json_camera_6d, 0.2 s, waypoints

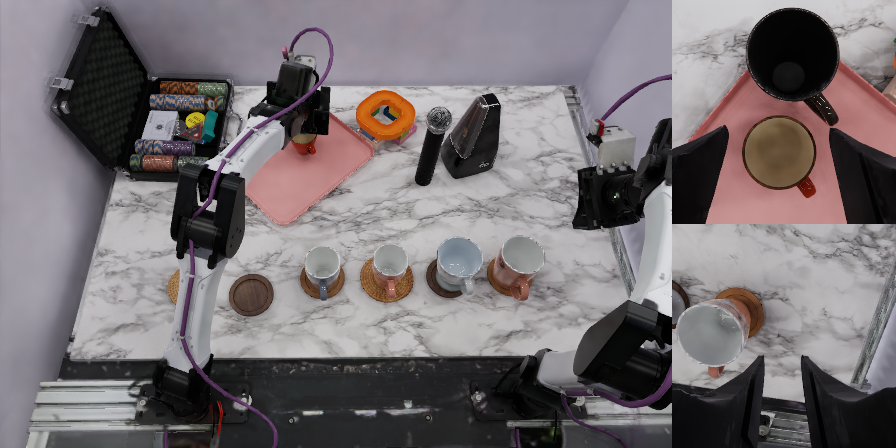R 438 -9 866, -11 2 99, 98 -16 11, 30. L -76 -236 1125, 10 -37 92, 99 10 -7, 83. Camera 947, 0 -49 -87
{"right": {"position": [0.438, -0.009, 0.866], "rotation": [-0.160, -0.987, 0.001, 0.981, -0.160, 0.107], "gripper": 0.030}, "left": {"position": [-0.076, -0.236, 1.125], "rotation": [0.062, -0.923, -0.379, 0.993, 0.095, -0.070], "gripper": 0.083}}

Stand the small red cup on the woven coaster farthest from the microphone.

{"right": {"position": [0.438, -0.009, 0.867], "rotation": [-0.160, -0.987, 0.002, 0.982, -0.159, 0.106], "gripper": 0.030}, "left": {"position": [-0.076, -0.235, 1.128], "rotation": [0.081, -0.922, -0.380, 0.989, 0.120, -0.081], "gripper": 0.084}}
